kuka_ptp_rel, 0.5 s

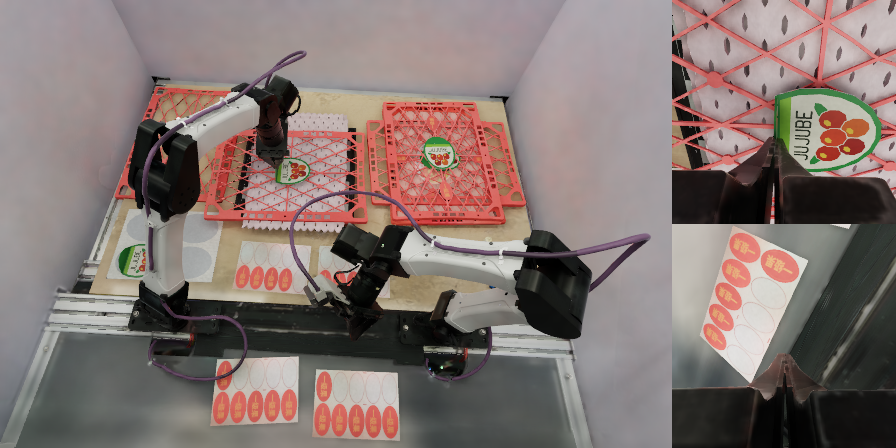R joints 65 72 37 -47 -51 -40, -33 -94 88, -67 40 -63, 74 44 -51, 0. L joints -26 121 100 -54 -9 -28, 400 119 79, 30 2 -95, 5 -100 -1, 1. Camera -180 -47 867, 46 0 -89, 5 -100 2

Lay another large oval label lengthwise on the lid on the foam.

R: PTP_REL {A1 0.00, A2 0.00, A3 0.00, A4 -0.13, A5 0.12, A6 0.00}
L: PTP_REL {A1 0.21, A2 0.00, A3 -1.03, A4 1.02, A5 0.61, A6 0.58}
L: GRIP(16.4)
